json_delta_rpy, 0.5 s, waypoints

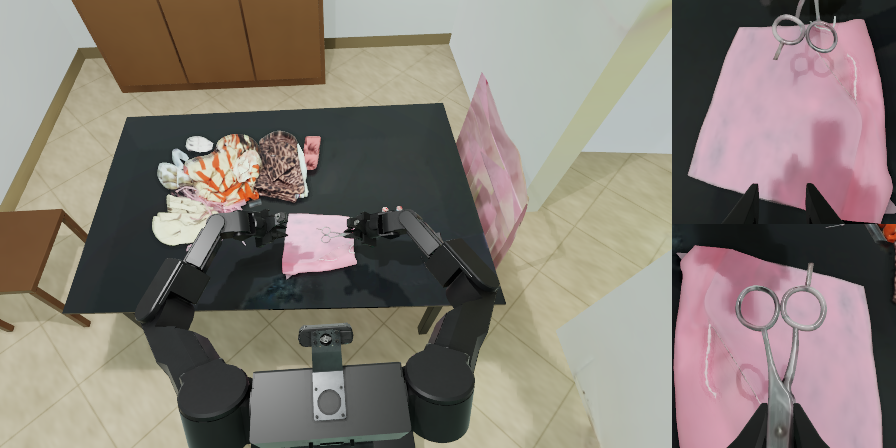R 548 -86 122, 23 76 -61, 96 -6 28, 13. L 544 114 168, 27 -65 -71, -96 -11 -26, 23. Camera -121 -8 1211, 55 -3 -84, -7 -100 0

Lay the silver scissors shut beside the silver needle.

{"right": {"position": {"x": -24.4, "y": -47.0, "z": -21.8}, "rotation": {"roll": 2.4, "pitch": 4.6, "yaw": -19.6}, "grip": 0.00}, "left": {"position": {"x": -14.7, "y": 56.8, "z": -3.3}, "rotation": {"roll": -7.5, "pitch": 9.9, "yaw": 15.2}, "grip": 0.24}}
